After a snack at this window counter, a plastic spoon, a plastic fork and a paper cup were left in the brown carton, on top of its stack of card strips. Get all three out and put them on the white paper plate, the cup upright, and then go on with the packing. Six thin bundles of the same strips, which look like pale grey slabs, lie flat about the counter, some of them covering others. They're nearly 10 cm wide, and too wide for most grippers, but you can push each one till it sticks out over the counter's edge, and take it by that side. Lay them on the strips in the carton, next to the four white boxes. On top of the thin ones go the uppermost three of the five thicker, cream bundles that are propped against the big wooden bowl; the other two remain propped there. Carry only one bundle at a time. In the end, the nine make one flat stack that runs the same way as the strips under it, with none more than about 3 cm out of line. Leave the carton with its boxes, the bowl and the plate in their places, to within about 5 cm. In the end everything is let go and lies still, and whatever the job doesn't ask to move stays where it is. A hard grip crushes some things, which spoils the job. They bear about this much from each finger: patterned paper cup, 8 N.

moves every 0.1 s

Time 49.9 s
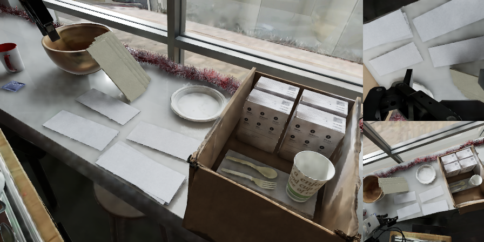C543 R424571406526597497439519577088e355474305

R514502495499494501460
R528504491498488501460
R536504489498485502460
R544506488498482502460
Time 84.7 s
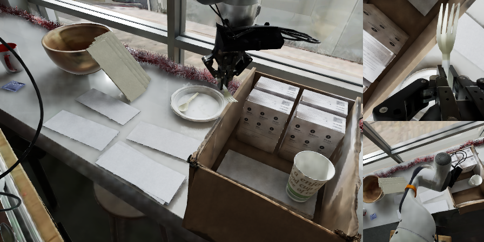C543 R535597395499600499402499482010e436482349

R496504544501528500490
R497504544501528500490
R498504546501529500490
R498505546501529500490
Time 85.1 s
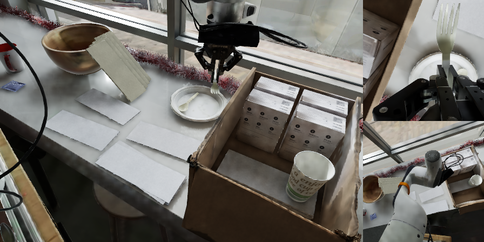C543 R531599408499600499401499511010e437484354

R498505546501528500490
R498510546501527499490
R499514547501525499490
R500514539500520500490e509519519
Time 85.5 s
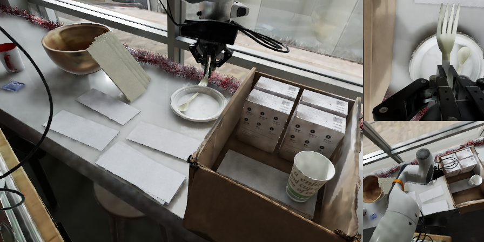C543 R528603420500600499407500537010e437488360

R502520535500515500490e512522519
R504526532500512500490
R504532532500510499490
R505526527500507499490
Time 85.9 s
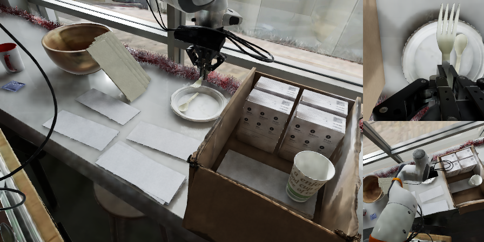C543 R525611428499600500413499549010e440493364

R504529526500504499490
R505531525
R505535525499502499490
R506528521
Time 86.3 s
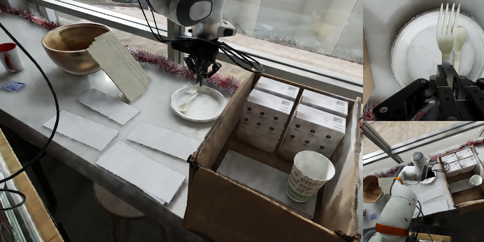C543 R524622434499600500414499551010e442499368

R506531522
R506533522
R506537523
R507530520
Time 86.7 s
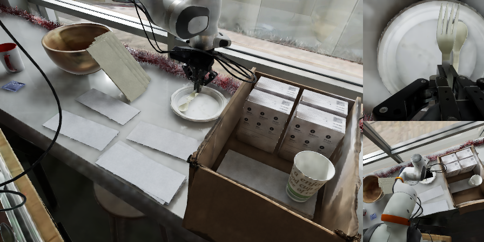C543 R523632438498600500415498552010e445506372

R508529517
R509525514
R509522511
R509520509
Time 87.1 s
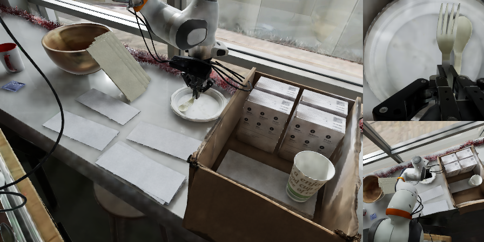C543 R522641441498600500415498552010e447512375

R509517508
R509513507
R509510507
R509506506
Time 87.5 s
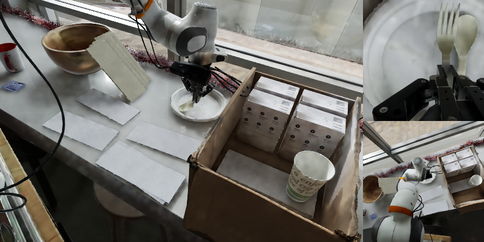C543 R523645441498600501415498552010e448515376

R508506506
R508506506
R508508505
R508506505
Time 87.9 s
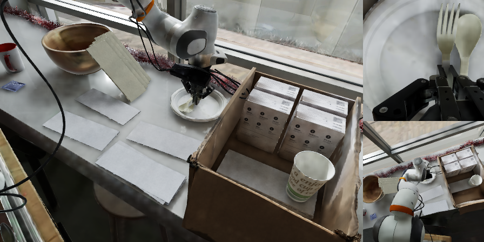C543 R523648441498600501415498552010e448517376

R508504505
R508501505
R508499505
R507499505
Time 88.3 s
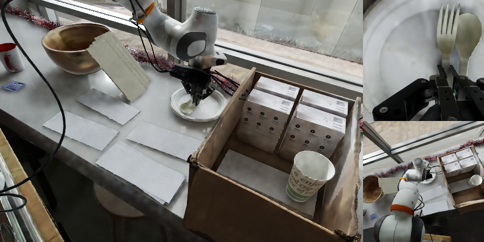C543 R523648442498600501415498552010e448518377

R507499505
R506499504
R504500502
hold
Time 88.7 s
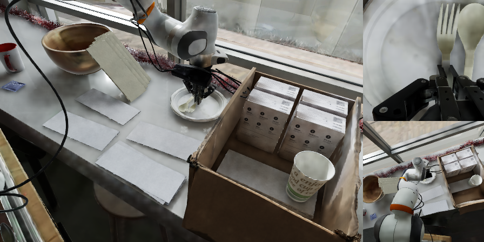C543 R525648443501600500414500552010e448519377

hold
R498499497
R498499498
R498498498
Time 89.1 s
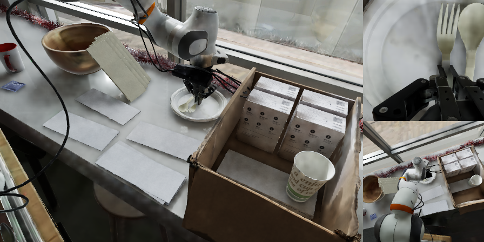C543 R525649443500600500414500552010e448520378

R498499499
R499499499
hold
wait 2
R499499500501500500514
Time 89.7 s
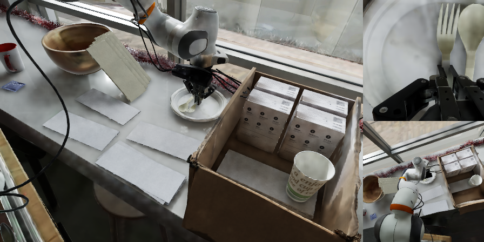C543 R525649443500600499414500552010e448520378

R499499500501500500512
R499499500501500500512
hold
hold
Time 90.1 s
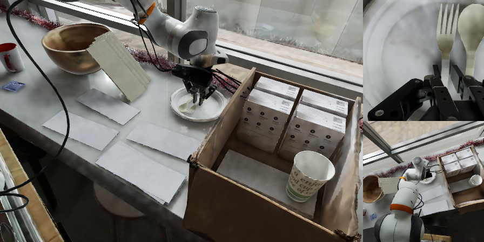C543 R525649443500600499414500552022e448519378

hold
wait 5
R499476499
R499453497
R501434489
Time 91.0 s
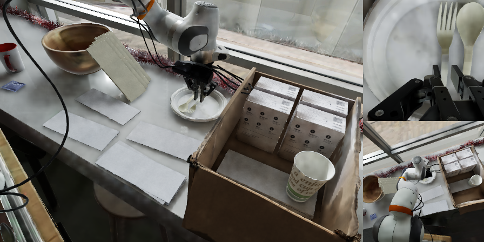C543 R526642443501600501415501552022e447515376

R501424479
R499423468498499503500
R498425463498498503500
R499430458498495503500
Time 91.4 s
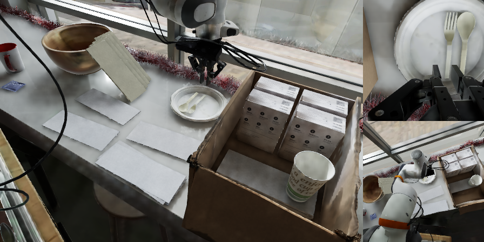C543 R529619436502600501415502552022e443501369

R499435456498492503500
R502446453498485503500
R504455450498480503500
R506470452498476503500
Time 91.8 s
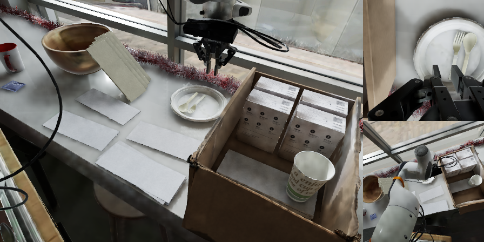C543 R533602423502600500408502540022e440491361

R507482454498473502500
R508489458497472502500
R509492459497472502500
R510492461497471501500
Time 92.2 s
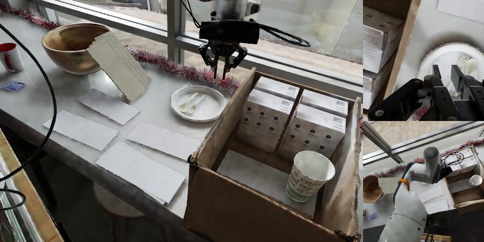C543 R536599409501600499401502514022e439487355

R511491460497471501500
R512489460497471501500
R512489460497472501500
R512488460498472501500
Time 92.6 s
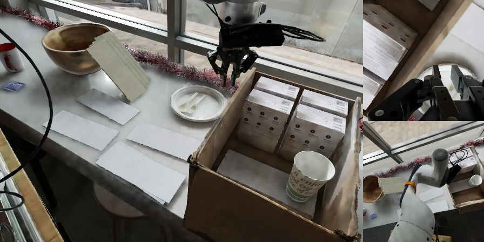C543 R541596397503600498401502486022e439485350

R512488460498471501500
R512488460497471501500
R512489460497471501500
R512489461497472501500
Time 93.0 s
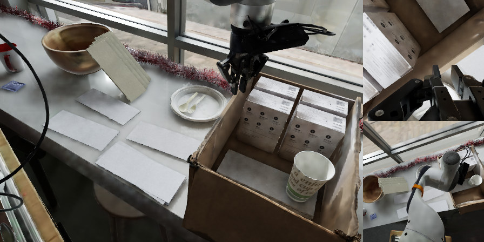C543 R545594385504600497409502459022e439484345

R512489461498472501500
R513489461498472501500
R513489460498471501500
R514490460497471501500
